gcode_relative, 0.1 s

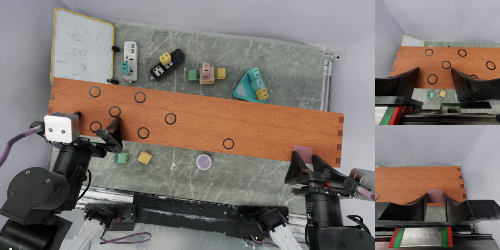R 262 -269 389, 93 -13 -34, -13 -99 2, 44. L 343 215 387, 93 -9 -35, -10 -100 0, 91. Camera 298 8 853, 7 -1 -100, 2 -100 1

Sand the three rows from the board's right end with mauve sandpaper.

T1 G91 G1 X-1.5 Y-8.1 Z0.4 A0.8 B0.0 C0.1 S28.9
T2 G91 G1 X-0.2 Y-0.4 Z0.0 A0.0 B0.0 C0.0 S91.9
